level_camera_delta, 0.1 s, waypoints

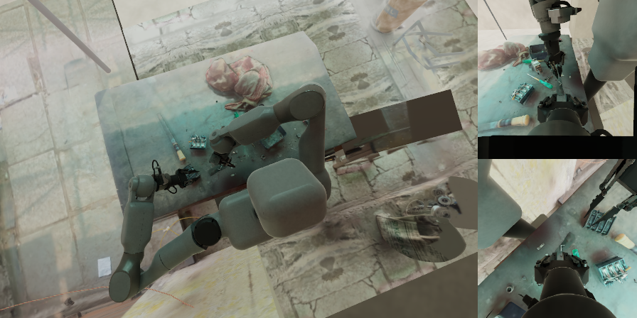R -99 1101 162, -6 98 -17, -92 1 39, 20. L -215 1054 106, 66 71 26, 36 0 -93, 30. Camera 1145, -1 98 17, 100 1 0

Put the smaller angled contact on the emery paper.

R520470520501502501521 L500500500500501499499
